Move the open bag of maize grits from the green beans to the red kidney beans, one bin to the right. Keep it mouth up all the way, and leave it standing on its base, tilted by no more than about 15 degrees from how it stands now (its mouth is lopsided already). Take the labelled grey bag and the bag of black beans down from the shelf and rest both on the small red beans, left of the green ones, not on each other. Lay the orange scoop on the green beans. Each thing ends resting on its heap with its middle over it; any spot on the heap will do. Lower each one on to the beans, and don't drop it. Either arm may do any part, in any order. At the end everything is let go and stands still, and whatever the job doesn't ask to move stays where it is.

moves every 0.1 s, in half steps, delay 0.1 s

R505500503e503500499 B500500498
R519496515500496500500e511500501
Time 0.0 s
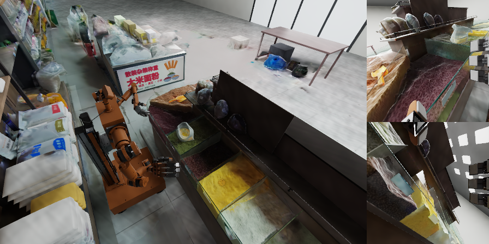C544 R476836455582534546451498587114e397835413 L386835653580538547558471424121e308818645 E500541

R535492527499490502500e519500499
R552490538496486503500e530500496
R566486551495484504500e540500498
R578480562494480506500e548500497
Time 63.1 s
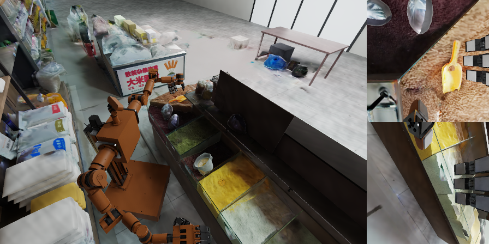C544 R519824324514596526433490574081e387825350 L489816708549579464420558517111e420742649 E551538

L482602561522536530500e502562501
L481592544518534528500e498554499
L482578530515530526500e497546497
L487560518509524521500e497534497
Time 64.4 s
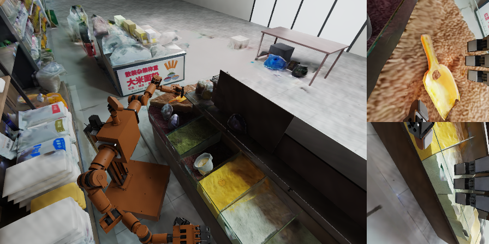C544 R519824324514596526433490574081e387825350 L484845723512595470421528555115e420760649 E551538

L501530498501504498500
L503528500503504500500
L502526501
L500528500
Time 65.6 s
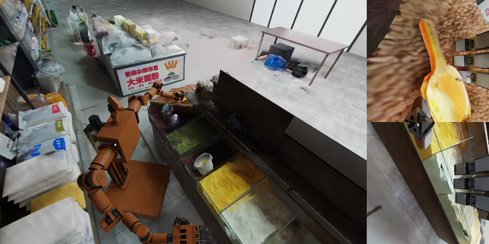C544 R519824324514596526433490574081e387825350 L484862724512595471423527558084e421774645 E551538

L495502527500500500480
L500502516
L500500503500500500493
L500500500500500500495
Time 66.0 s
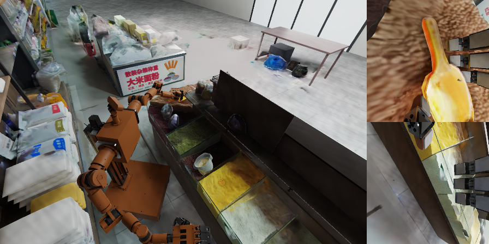C544 R519824324514596526433490574081e387825350 L483862728512595472423527558062e421776645 E551538

hold
hold
hold
L500488500
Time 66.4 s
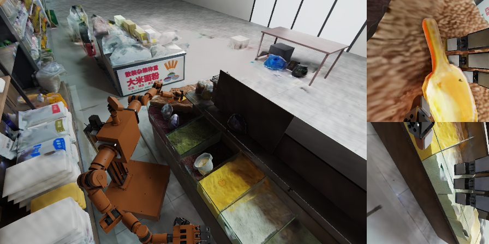C544 R519824324514596526433490574081e387825350 L483862728512595472423527558059e421775645 E551538

L500474500
L500472500
L499470502
L500472500
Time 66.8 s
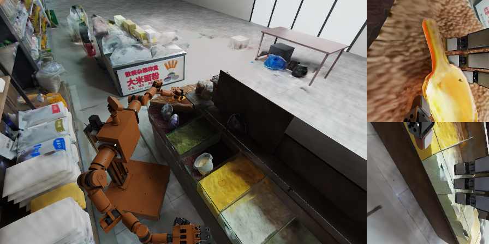C544 R519824324514596526433490574081e387825350 L484857728513595471424528558059e420771646 E551538

L500472500
L500476500
L499476502
L497474500
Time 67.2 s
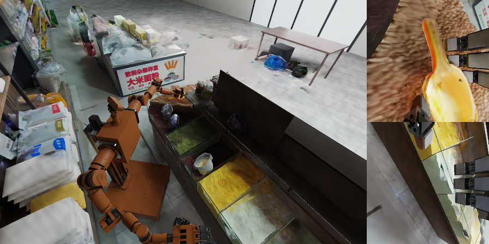C544 R519824324514596526433490574081e387825350 L484852728513595472424528558059e420766648 E551538

L500472500
L500472500
L500472500
L499472502
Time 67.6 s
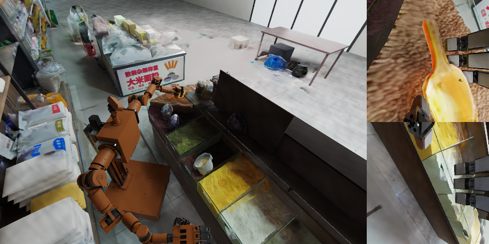C544 R519824324514596526433490574081e387825350 L484846728512595472424528558059e419760649 E551538

L499472502
L500476500
L500490500
hold
